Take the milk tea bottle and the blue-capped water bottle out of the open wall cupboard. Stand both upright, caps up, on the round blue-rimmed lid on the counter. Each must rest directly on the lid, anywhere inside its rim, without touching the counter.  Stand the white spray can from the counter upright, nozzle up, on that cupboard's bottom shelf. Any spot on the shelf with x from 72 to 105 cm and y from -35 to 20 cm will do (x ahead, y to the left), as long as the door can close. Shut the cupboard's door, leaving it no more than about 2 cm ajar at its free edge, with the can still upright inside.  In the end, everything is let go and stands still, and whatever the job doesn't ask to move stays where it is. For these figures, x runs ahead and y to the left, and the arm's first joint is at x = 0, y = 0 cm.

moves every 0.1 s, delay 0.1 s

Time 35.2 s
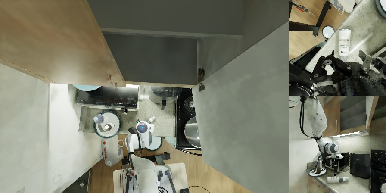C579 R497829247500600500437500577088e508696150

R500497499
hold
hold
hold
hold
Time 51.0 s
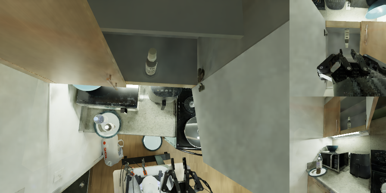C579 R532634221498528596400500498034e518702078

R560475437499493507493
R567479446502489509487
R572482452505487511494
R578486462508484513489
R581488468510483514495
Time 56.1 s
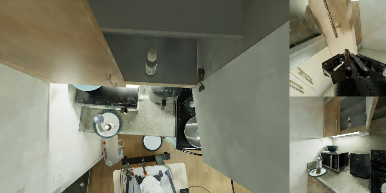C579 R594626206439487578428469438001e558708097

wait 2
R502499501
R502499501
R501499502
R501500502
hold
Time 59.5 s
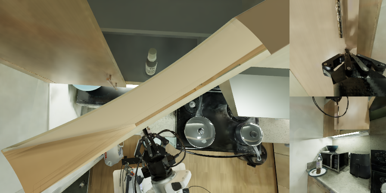C579 R497625256464497593407490464001e517693102

R477491584500508495499
R483490587500508495499
R487489588501508495499
R493488581501507496499
R497488573501506497499
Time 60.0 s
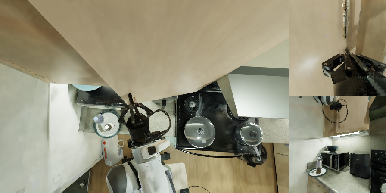C579 R486626283473501596404497473001e511691126

R501487558502505498499
R503487545501503499499
R503487528
R502488515
R502491507
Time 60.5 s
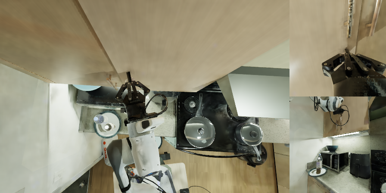C579 R485625300478500598402499478001e509695146

R501493503
R501496502
R501498503
R501499503
R502499503
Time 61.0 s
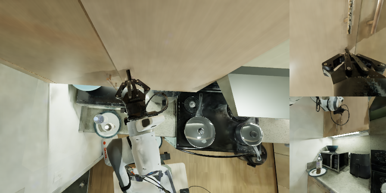C579 R485623301478500597403499478001e509696149

R502500502
hold
hold
hold
R499501487
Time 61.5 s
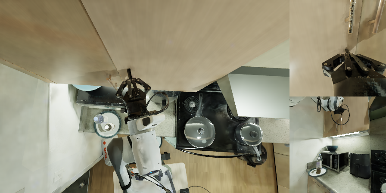C579 R486623302478501598402500478001e509696149

R499501475
R506504456500500500527
R513509439500500500527
R525516430500500500540
R533523425500500499540
R533527434500500499540
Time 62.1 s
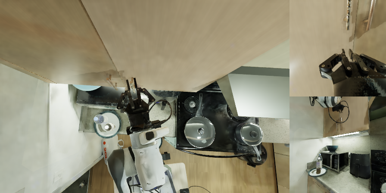C579 R489621290478500598402499478025e510692137

R528529444500500499540
R516526462500500500540
R506522476500500500540
R500518486501499499532
R498513491501499499523
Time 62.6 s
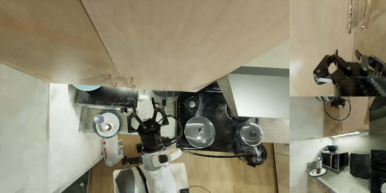C579 R498625275479502598402499479069e513690119

R498510493502499499514
R499507493502499500505
R499507493
R499507495
R499506497
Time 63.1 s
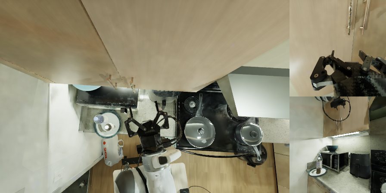C579 R498627274478500598402499478088e513690116

R499504499
hold
R500500502
R500498502
R500498502
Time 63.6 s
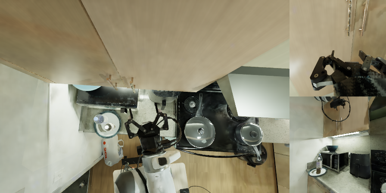C579 R498628273478501598402500478088e514690115

R500498502
R500498502
R500498502
R500498502
R500498502
R500498502
R500498502
R500498502
R500499502
R500499502
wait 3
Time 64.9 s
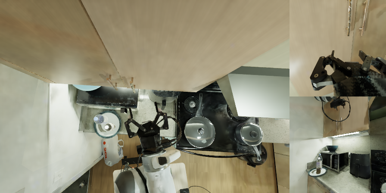C579 R498628274478500598402500478088e513690115

hold
hold
hold
hold
hold
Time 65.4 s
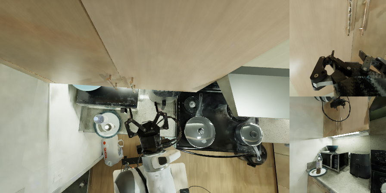C579 R498627274478500598402500478088e513690116

hold
hold
hold
hold
hold
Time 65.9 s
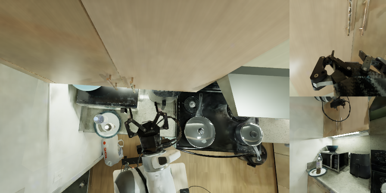C579 R498627274478500598402500478088e513690116

hold
hold
hold
hold
hold
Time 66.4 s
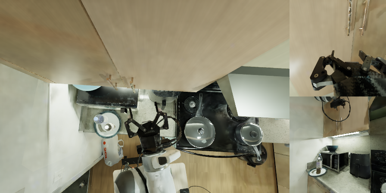C579 R498627274478500598402500478088e513690116

done
